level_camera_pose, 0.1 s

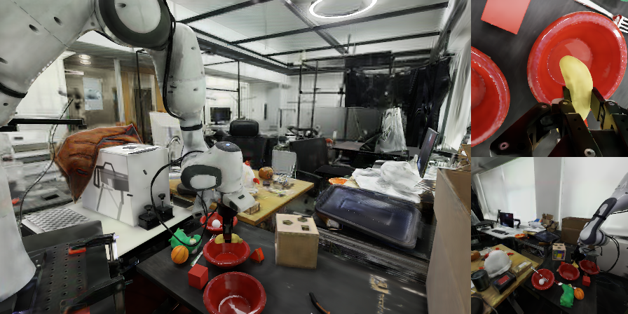R -22 436 713, -1 96 26, 3 -26 96, 28. Camera 564, 0 21 98, 100 -1 0
R495609428499596526503474596028

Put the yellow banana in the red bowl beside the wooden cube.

R495615437496597526487474596000
